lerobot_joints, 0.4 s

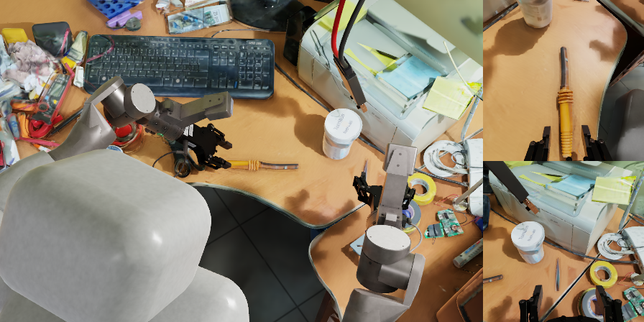R joints -7 13 2 -125 6 61 8, 471 -232 157, 81 13 -57, 16 -99 0, 70. L joints -21 29 28 -88 6 33 -60, 472 95 38, 25 -62 -74, -93 -36 -1, 40. Camera -113 -193 1168, 45 19 -87, 39 -92 0
{"right_j1.pos": -6.6, "right_j2.pos": 13.3, "right_j3.pos": 1.8, "right_j4.pos": -125.1, "right_j5.pos": 6.3, "right_j6.pos": 61.2, "right_j7.pos": 8.3, "right_grip.pos": 100, "left_j1.pos": -21.2, "left_j2.pos": 29.2, "left_j3.pos": 28.0, "left_j4.pos": -87.6, "left_j5.pos": 6.5, "left_j6.pos": 33.3, "left_j7.pos": -60.3, "left_grip.pos": 57}

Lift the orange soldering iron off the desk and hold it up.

{"right_j1.pos": -6.6, "right_j2.pos": 13.3, "right_j3.pos": 1.8, "right_j4.pos": -125.1, "right_j5.pos": 6.3, "right_j6.pos": 61.2, "right_j7.pos": 8.3, "right_grip.pos": 100, "left_j1.pos": -23.1, "left_j2.pos": 25.5, "left_j3.pos": 31.9, "left_j4.pos": -81.1, "left_j5.pos": 6.5, "left_j6.pos": 30.2, "left_j7.pos": -56.5, "left_grip.pos": 57}
